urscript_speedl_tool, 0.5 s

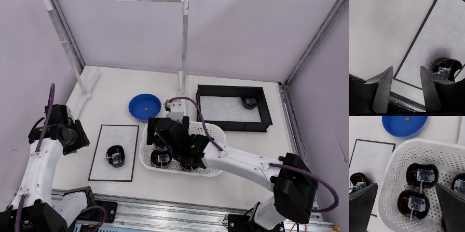R -24 693 401, -30 51 81, 95 23 21, 86. L -341 748 366, -15 88 45, 89 -8 45, 42. Camera 874, 2 83 56, 100 -3 0

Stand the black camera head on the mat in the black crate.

speedl(in_tool([-0.073, -0.250, 0.062, -0.02, -0.34, -0.30]), a=5) # right
rq_move(0) # right
speedl(in_tool([0.034, -0.103, -0.008, 0.13, -0.08, -0.03]), a=5) # left
rq_move(133) # left
